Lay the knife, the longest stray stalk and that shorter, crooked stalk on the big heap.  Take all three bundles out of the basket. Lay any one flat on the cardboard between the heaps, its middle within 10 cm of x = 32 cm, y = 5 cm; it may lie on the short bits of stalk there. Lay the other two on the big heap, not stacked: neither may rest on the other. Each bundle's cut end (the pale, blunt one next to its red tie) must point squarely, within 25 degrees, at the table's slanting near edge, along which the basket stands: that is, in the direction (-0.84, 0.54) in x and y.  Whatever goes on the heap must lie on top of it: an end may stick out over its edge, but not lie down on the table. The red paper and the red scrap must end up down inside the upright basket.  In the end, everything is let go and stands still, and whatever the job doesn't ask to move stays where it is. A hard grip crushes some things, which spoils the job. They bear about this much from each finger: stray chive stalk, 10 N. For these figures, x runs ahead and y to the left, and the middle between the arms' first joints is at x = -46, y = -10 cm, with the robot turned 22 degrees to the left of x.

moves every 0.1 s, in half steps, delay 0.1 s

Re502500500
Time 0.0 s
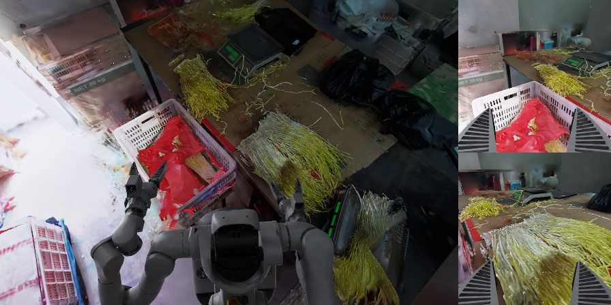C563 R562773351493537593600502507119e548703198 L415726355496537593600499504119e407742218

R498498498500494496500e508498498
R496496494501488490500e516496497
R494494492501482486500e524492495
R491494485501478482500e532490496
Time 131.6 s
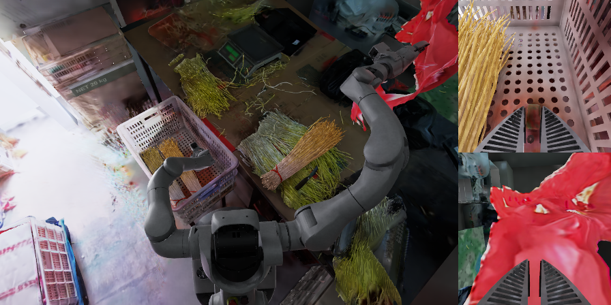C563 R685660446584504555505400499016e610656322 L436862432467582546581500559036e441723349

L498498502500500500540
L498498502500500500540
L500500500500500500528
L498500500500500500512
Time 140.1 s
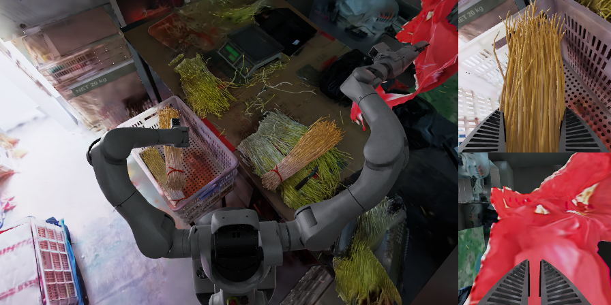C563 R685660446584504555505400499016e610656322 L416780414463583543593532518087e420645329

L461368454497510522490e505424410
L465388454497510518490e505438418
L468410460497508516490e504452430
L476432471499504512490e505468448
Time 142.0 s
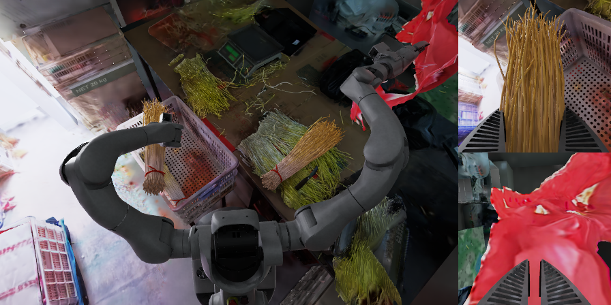C563 R685660446584504555505400499016e610656322 L406750402453576544587549509087e422627308

L556486613512520497490e528514540
L578482641514526497490e537520552
L603482658516532495490e543528563
L629486666516536495490e548536569
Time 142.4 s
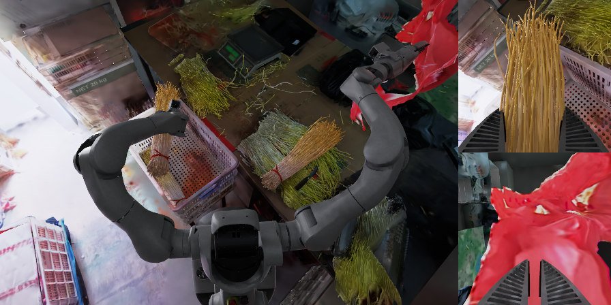C563 R685660446584504555505400499016e610656322 L419746426462572558588547499087e428630316

L657490665514540493490e554546573
L683496659513544491490e560556574
L700504640511546491490e562564572
L714512618509546488490e562570568
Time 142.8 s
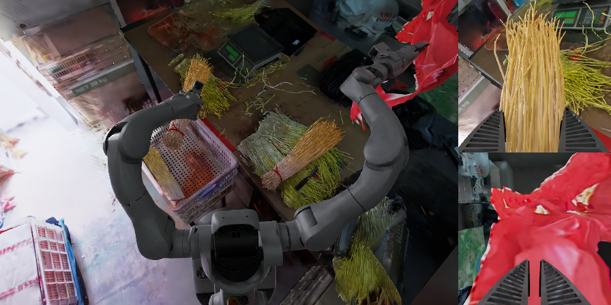C563 R685660446584504555505400499016e610656322 L452741459486566574587544478087e438639329

L719520593507546486490e561576562
L714526568505544486490e561580554
L704530546503540486490e560582545
L687530529501536486490e556580537
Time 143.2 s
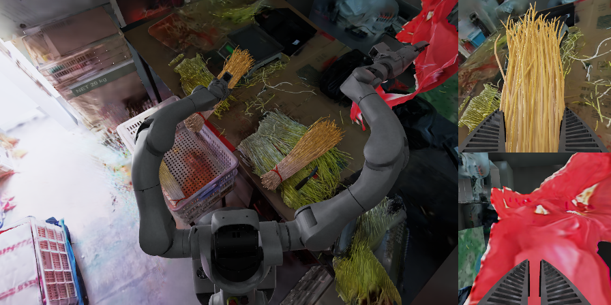C563 R685660446584504555505400499016e610656322 L495743477516562577579538453087e450653341

L662534513497530486490e550578531
L634538500497524488490e545570523
L607538494497520488490e537560516
L587532491495516490490e529550510
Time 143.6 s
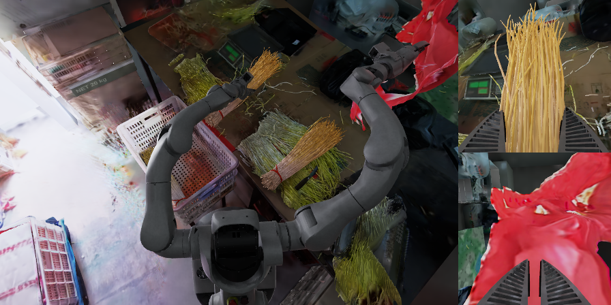C563 R685660446584504555505400499016e610656322 L525748479536561571571532437087e460667346

L564516494496512492490e522538507
L535516492496506494490e514522503
L512512495e504508500
L510498499
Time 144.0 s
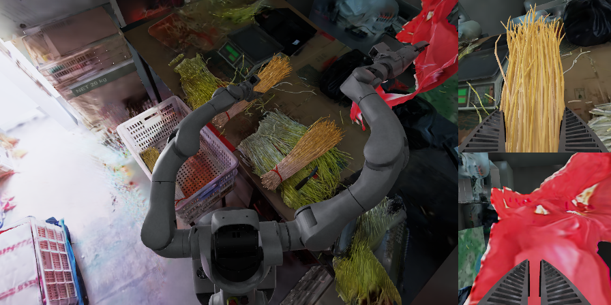C563 R685660446584504555505400499016e610656322 L535753478542561567568528432087e464673347

L510494501
L510494499
L508496498
L508496498
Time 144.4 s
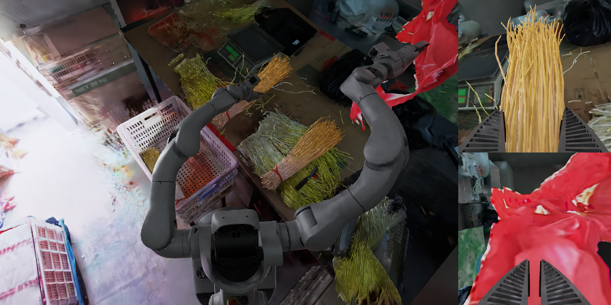C563 R685660446584504555505400499016e610656322 L535752478543561567568528432087e464674347

L506496500
L504498500
hold
hold
